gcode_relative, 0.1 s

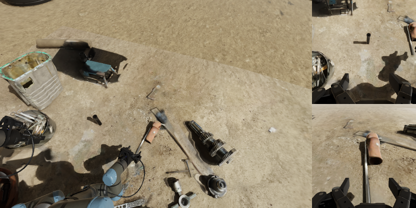R 569 -183 102, 79 -7 -62, -9 -100 0, 87. L 373 266 428, 48 0 -88, -1 -100 -1, 87. Camera 328 -442 1171, 52 21 -83, 37 -93 0

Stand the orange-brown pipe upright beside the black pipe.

T1 G91 G1 X4.9 Y-1.7 Z9.3 A0.1 B3.1 C0.1 S87.4
T2 G91 G1 X0.0 Y0.0 Z0.0 A0.0 B0.0 C0.0 S87.5
